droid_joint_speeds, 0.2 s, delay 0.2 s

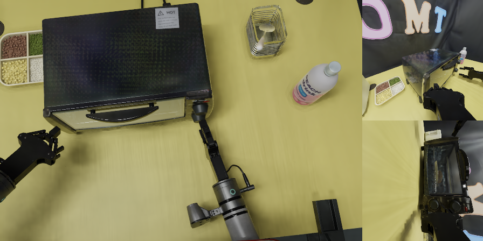R joints -23 129 -148 -64 -137 43 49, 332 -44 69, 95 24 -17, 17 5 98, 50. L joints 22 -96 76 99 78 62 -107, 329 282 174, 71 -53 -46, -60 -80 -2, 0. Camera 166 24 869, 24 -2 -97, -7 -100 0

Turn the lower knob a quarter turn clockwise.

[0.25, 0.00, -0.19, 0.11, 0.35, 0.23, -0.03, 0.31, 0.04, 0.07, -0.08, -0.09, -0.12, 0.12, 0.09, 1.00]
